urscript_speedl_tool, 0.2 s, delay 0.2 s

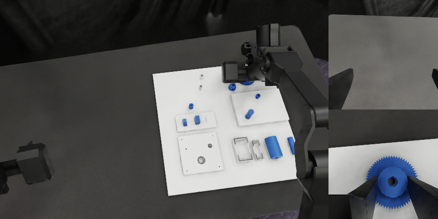R 253 726 459, -2 89 46, 100 0 3, 29. L -296 484 140, -18 67 72, 97 2 23, 86. Camera 757, -1 91 42, 100 1 0

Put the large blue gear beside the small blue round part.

speedl(in_tool([0.014, -0.029, -0.050, 0.00, 0.00, 0.00]), a=5) # right
rq_move(191) # right
speedl(in_tool([0.000, 0.000, 0.000, 0.00, 0.00, 0.00]), a=5) # left
rq_move(0) # left
